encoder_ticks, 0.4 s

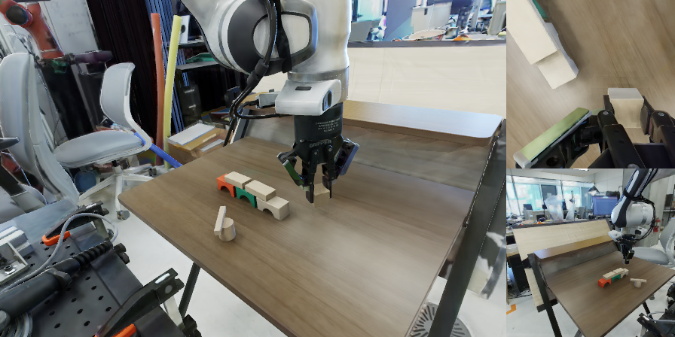R joints 3 45 -15 -100 19 145 94, 646 -131 51, 2 1 -100, 89 -46 1, 29. Camera 283 -398 334, 57 69 -45, 74 -67 -10
2078,2556,1876,907,2259,3696,3118,29

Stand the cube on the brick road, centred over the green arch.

2145,2454,1881,803,2199,3690,3054,0
